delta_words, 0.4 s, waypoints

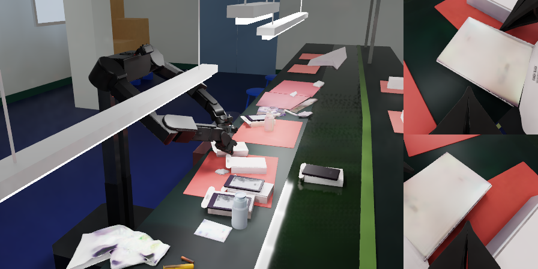R 156 787 1875, 44 78 44, 70 0 -71, 0. L 147 780 2047, 34 78 -53, -84 0 -55, 0. Camera 821, 0 34 94, 100 0 0

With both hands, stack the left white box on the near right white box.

R tipaway 0 L left 1 down 6 tipleft 1
